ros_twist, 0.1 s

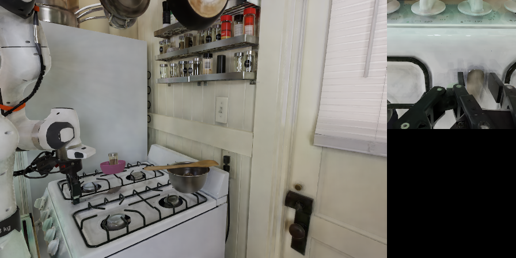R 223 212 41, 5 0 -100, 2 100 0, 36. Camera 68 -656 451, 64 75 -17, 76 -64 2

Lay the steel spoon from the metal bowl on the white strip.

twist: {linear: {x: 0.000, y: 0.000, z: 0.000}, angular: {x: 0.00, y: 0.00, z: 0.00}}
gripper: {position: 0.035}
